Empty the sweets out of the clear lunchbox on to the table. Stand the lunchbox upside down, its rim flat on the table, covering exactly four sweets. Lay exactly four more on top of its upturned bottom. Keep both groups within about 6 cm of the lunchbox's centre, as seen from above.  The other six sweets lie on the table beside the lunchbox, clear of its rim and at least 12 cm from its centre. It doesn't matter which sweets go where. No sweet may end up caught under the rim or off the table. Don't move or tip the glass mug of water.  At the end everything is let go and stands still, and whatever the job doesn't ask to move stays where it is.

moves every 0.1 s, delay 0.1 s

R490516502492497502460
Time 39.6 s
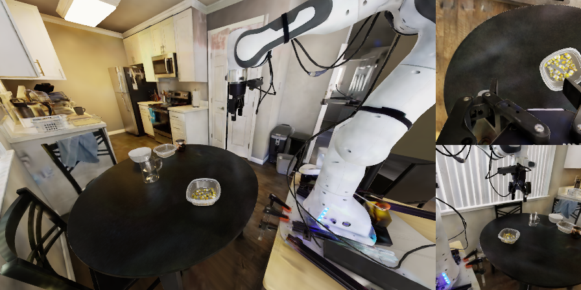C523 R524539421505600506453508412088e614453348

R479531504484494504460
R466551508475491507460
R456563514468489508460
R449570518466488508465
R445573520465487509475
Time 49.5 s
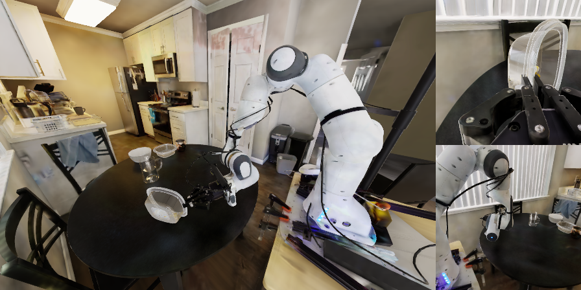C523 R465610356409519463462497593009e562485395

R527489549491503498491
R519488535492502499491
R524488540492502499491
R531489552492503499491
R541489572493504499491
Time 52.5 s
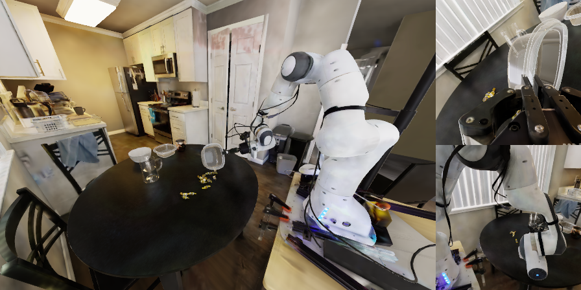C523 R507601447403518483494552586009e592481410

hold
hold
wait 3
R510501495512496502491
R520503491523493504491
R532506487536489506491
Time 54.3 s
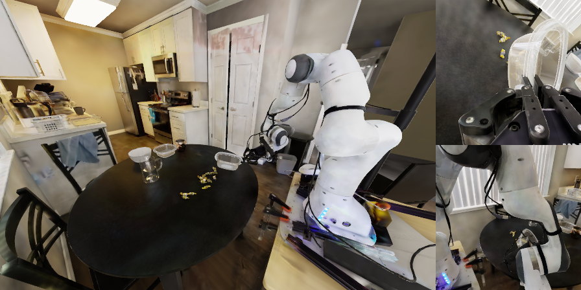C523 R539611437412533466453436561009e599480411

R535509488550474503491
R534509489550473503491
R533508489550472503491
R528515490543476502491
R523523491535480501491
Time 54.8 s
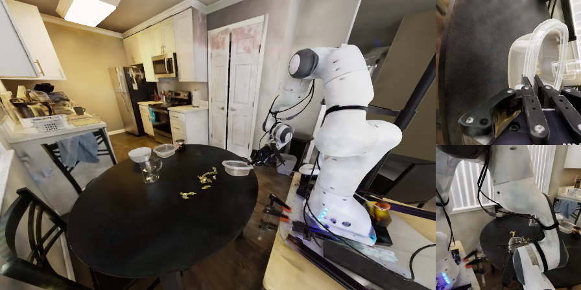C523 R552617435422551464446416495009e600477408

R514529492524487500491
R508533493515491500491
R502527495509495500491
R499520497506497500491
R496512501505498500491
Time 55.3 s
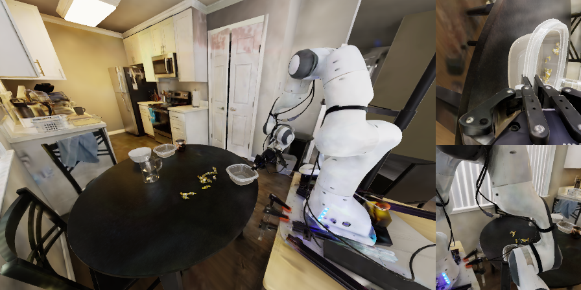C523 R557625432425556464448417480009e600477408

R495507504505499500491
R494505505505499500491
R494505504505499500491
R495504503504500500491
R496503501
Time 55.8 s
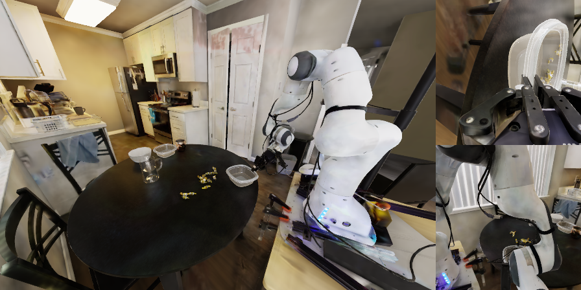C523 R556626433426557465448418477009e599478409

R499502500
hold
hold
hold
hold
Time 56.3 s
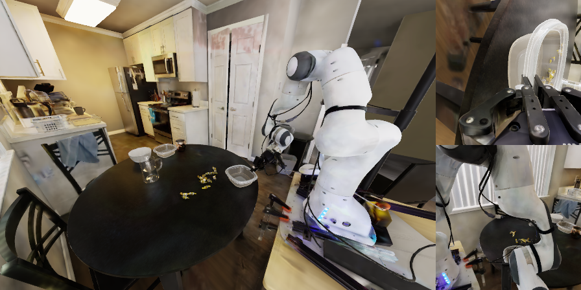C523 R555627433426557465448418476009e599479410

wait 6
R501498500500500500521
R501498500500500500521
R500497500500500500520
R500497500500500500511
R513489506501499501500
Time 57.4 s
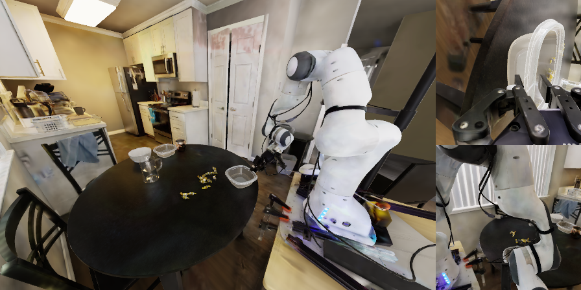C523 R555627433426557466448418476030e599478409

R525482512502498501500
R519462511508494500500
R507443508513490499500
R477435500519486491500
R453433492523483483500
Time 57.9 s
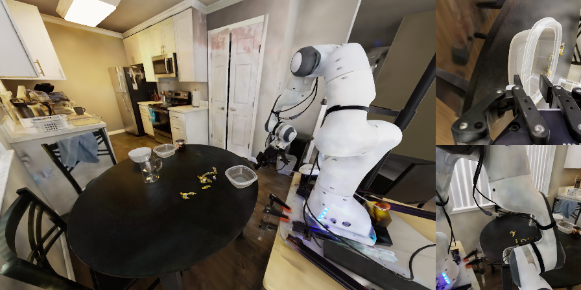C523 R558615439430564469448424462030e600470398

R436440485525482476500
R427445480525483473500
R424459480522485475500
R426471483518488478500
R426486488514490481500
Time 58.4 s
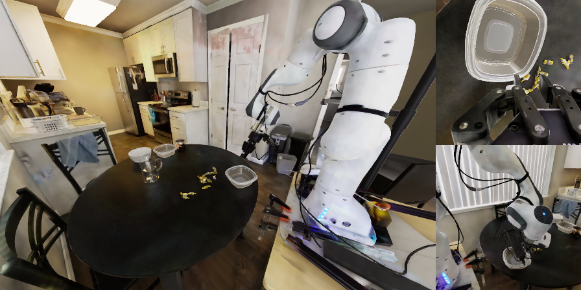C523 R533599434455587478442453433030e595458377

R425496492512491482500
R420502497511492483500
R415504500510492483500
R410507501510492484500
R408509502510492484500
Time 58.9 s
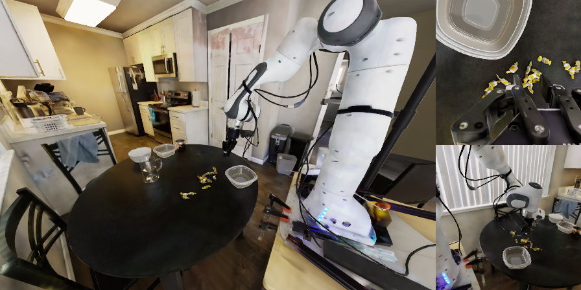C523 R503596429479597489445479419030e584461374

R409510502509493484500
R412510502509493484500
R424510504508494485500
R434509507507495486500
R456509509505498490500
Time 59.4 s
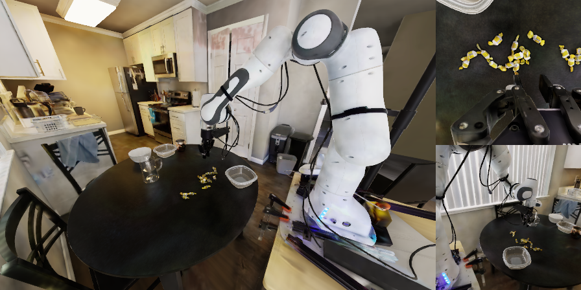C523 R478597427494600497451494413030e570468377

R473507510503500493500
R487506510502501495500
R495504508502501495500
R496502506502501496500
R496501503502501496500
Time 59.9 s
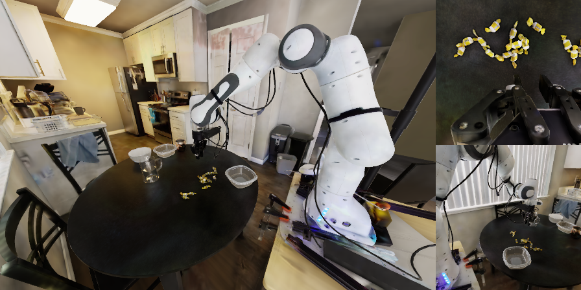C523 R472598429498600499452498412030e563474379

R495502501502501497500
R496502500
R498502500
hold
R501500501
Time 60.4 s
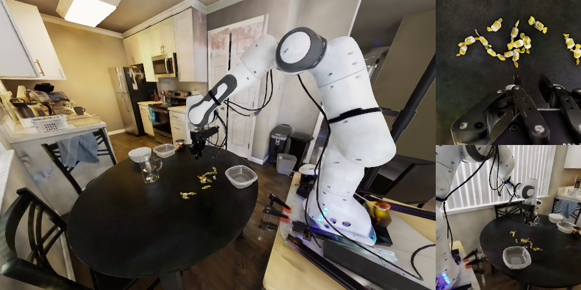C523 R471599429500600500451500413030e562475379

R502499501
hold
hold
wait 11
R503507491500490500500
R505515484499480500500
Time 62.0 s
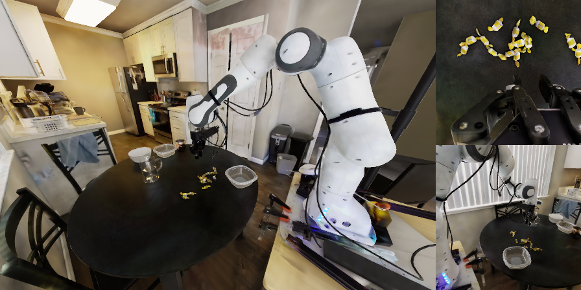C523 R471599429501600500452501412030e562475379

R508525474499468500500
R508533468500460501500
R509537466500455502500
R509539465500453502500
R509537467499453502500
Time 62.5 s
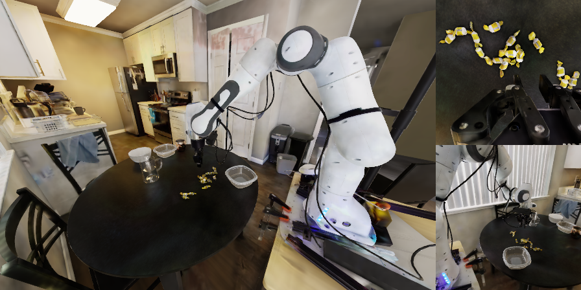C523 R475611416502600501502500400030e561475378

R508537469499455502500
R505532475499461503500
R503529479499467503500
R500520488499478503500
R497513495499487502500
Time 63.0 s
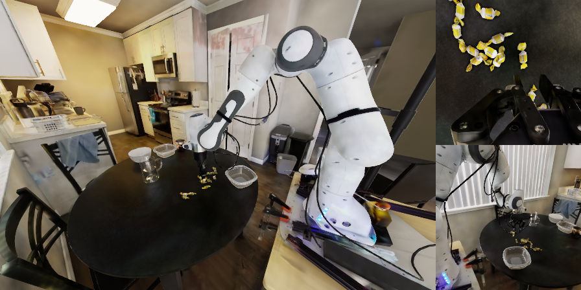C523 R479620406502600501543500410030e561476379

R495507500499493502500
R494505502499496503500
R494505503499497503500
R494505502499498503500
R495505502
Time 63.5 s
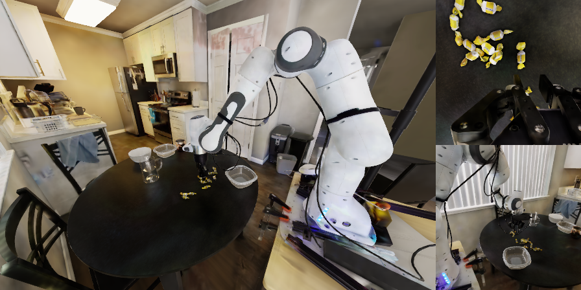C523 R478620406501600500546500411030e561476380

R497504501
R497503500
R498501500
R498500500
hold
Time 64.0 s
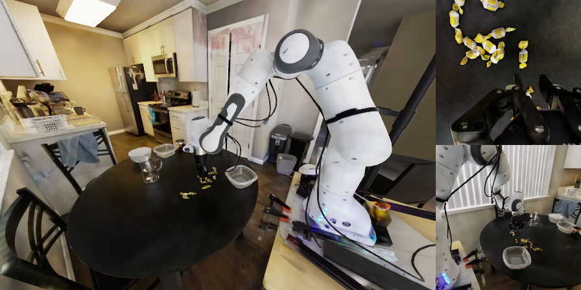C523 R478622406500600500547500412030e560477381

hold
hold
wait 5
R509513505
R518527510
R519537511
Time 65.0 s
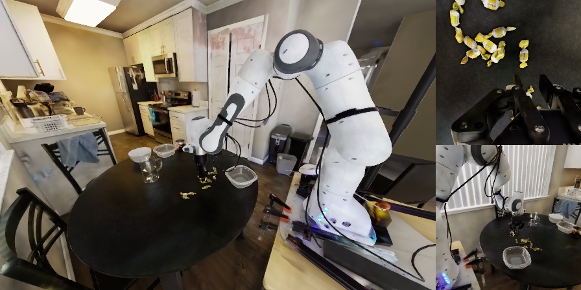C523 R479625408500600499547499411030e559479382

R516544509
R511538505
R505531502
R501521501
R499514503
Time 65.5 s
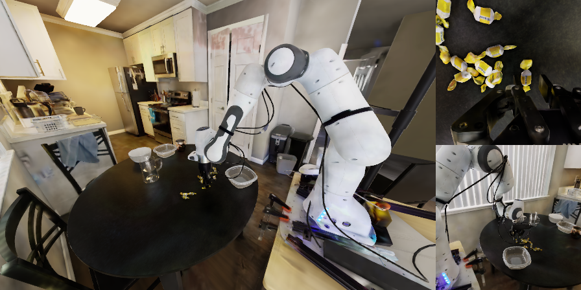C523 R483637408500600498547498412030e556484386

R498509503
R498506504
R498504503
R499502503
R499501503
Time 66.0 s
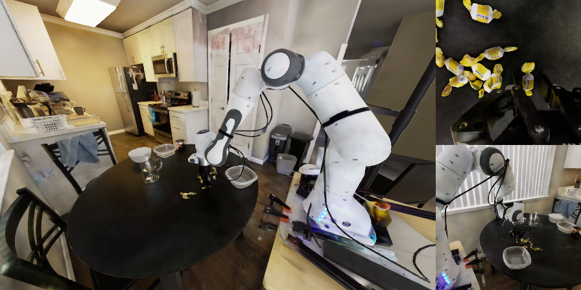C523 R483639409500600498547498412030e554486386

R499501503
R499500503
hold
hold
hold
hold
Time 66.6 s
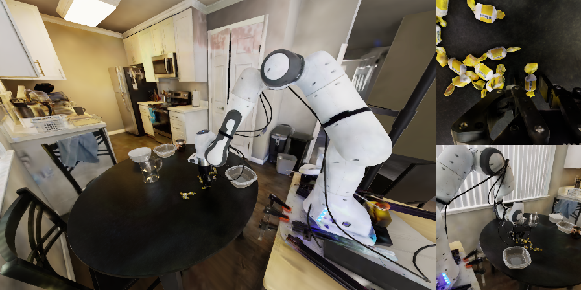C523 R482640409500600499548500412030e554487386

hold
hold
hold
hold
hold
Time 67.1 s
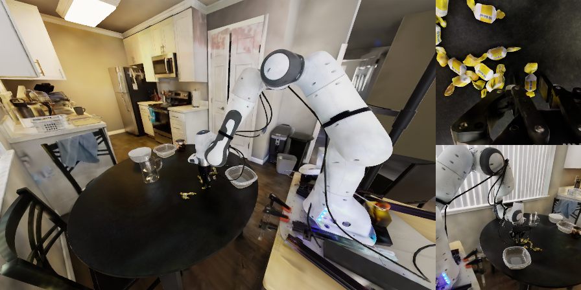C523 R482640409500600500547500412030e554487386

R500500500500500500470
R500499500500500500470
R500499500500500500474
R500499499500500500483
R500499499500500500487
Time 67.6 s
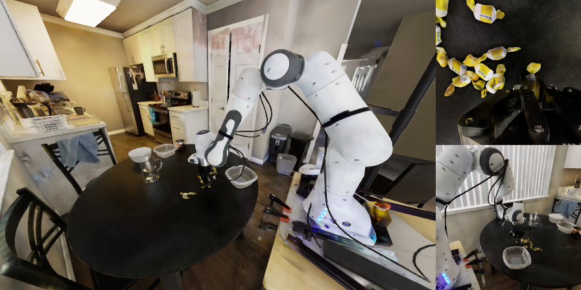C523 R482640409500600500547500412013e554486385

R501499499500500500487
R500484498500500500487
R499469497
R491461483500498499490
R487458468499496499490
R479468448499494498490
R474480435499492498490
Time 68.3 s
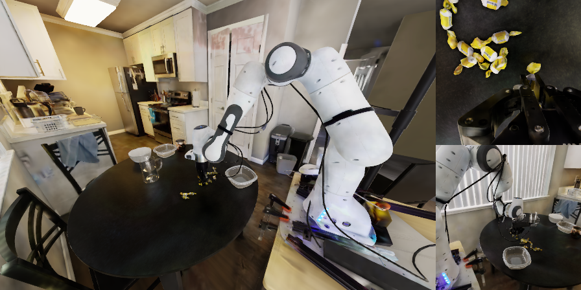C523 R476630405498600501550502413013e555483382

R476496437499492497490
R478507445499493497490
R486519468499496497490
R492529485499498498490
R497530498
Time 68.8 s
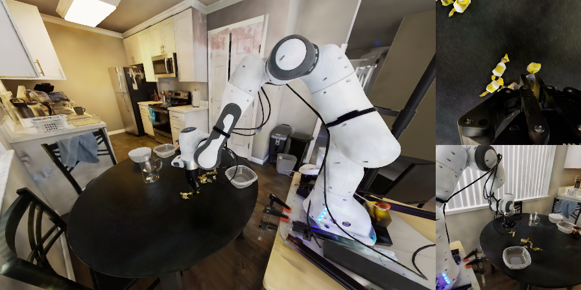C523 R468631385499600500557501418013e552483375

R498528503
R497521504
R496515503
R496509501
R497505501
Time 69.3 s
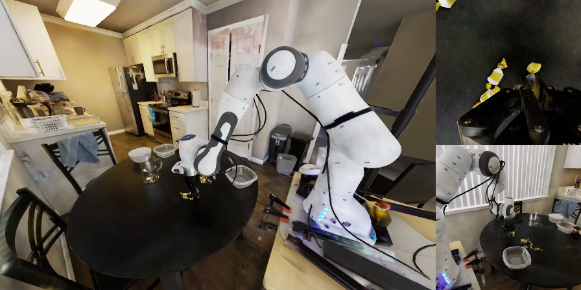C523 R469638385500600500557500418013e548488376

R497503501
R498502501
R498502500
R498503500
R499503500
R499502500
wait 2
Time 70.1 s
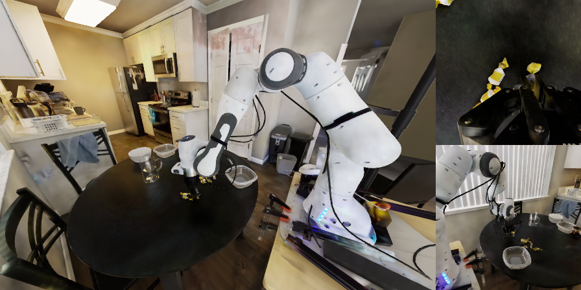C523 R468639385500600499557500418013e548489376

hold
hold
hold
R500499500500500500517
R500499500500500500517
R501480501500500500517
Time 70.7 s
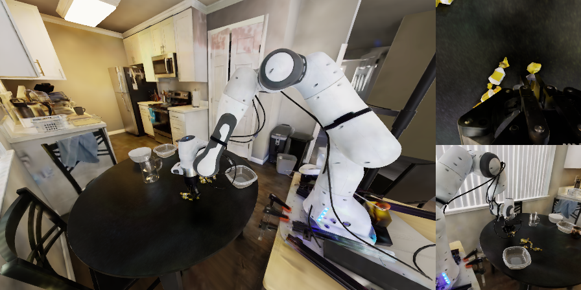C523 R468638385500600500557500418026e549487376

R502462501500501500508
R514446507498506502500
R529436511495511502500
R555443520490520504500
R576453528486526506500
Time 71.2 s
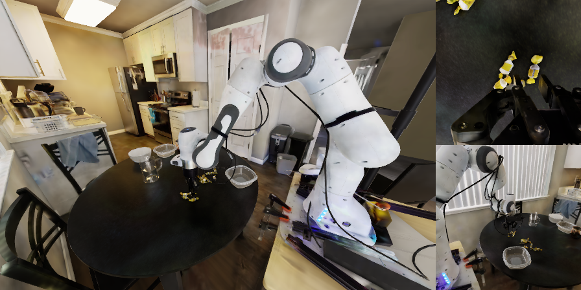C523 R468625389495600498548501412030e556481377

R589464534484529509500
R595471536484531511500
R596474536484532512500
R595475535485532512500
R593476535485531511500
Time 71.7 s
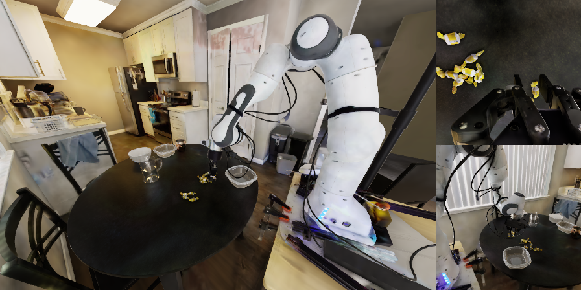C523 R499615407474594480503480402030e580467384

R592478536486530510500
R590481535483528509500
R588484533480526509500
R584486533477524510500
R581487533475524510500
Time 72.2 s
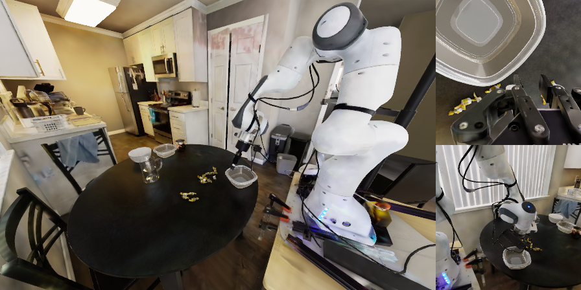C523 R527611421457586473472458413030e598462386

R579489534473523511500
R575489535472524512500
R572491538472523512500
R570494539470524512500
R552507532471521512500
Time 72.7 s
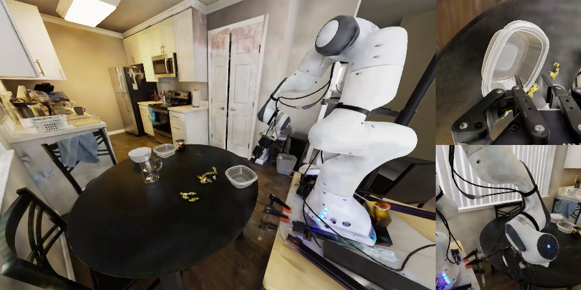C523 R559608436438570464454430445030e613465393

R536519525472519513500
R510532511476513512500
R491540501479509512500
R485529498486504509500
R485514500492502507500
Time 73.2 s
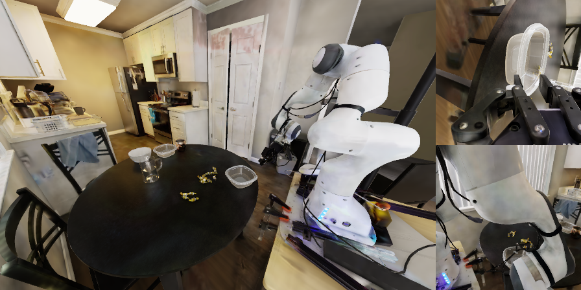C523 R568620440424551459455414476030e625478408

R490500503496501505500
R494491505498500504500
R495488504499500503500
R495488502499500503500
R496491500
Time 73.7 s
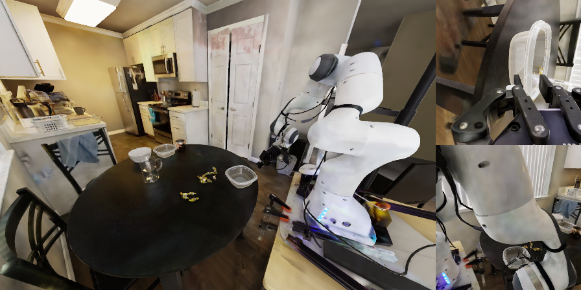C523 R566621441423548459457412478030e627483412

R497493499
R498495499
R499496499
R500497500
R500498500
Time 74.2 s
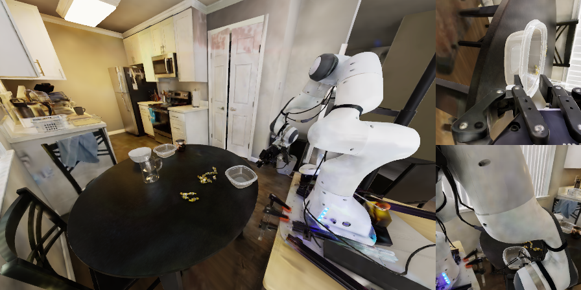C523 R566619441422547458458412478030e627483412

hold
hold
R500500498
R500500498
hold
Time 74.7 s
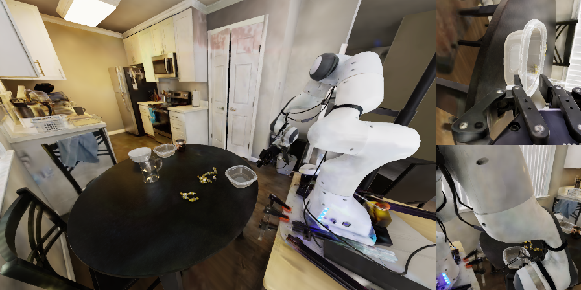C523 R566619441422547458458412479030e627482412

hold
hold
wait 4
R492506496501500500508
R485510493501500500508
R480514490501500500506
